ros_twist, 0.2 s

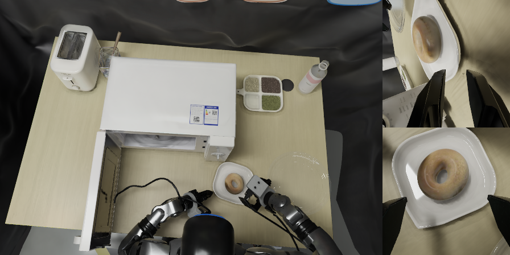R 224 -151 73, 35 52 -78, 82 -57 -1, 81. L 198 -13 40, 38 -70 -61, -29 53 -79, 20. Camera 76 56 1138, 32 1 -95, 8 -100 1

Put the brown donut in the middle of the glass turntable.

right_twist: {linear: {x: 0.001, y: 0.003, z: -0.010}, angular: {x: -0.02, y: 0.00, z: 0.00}}
right_gripper: {position: 0.082}
left_twist: {linear: {x: 0.002, y: 0.000, z: 0.001}, angular: {x: 0.00, y: 0.00, z: 0.00}}
left_gripper: {position: 0.020}
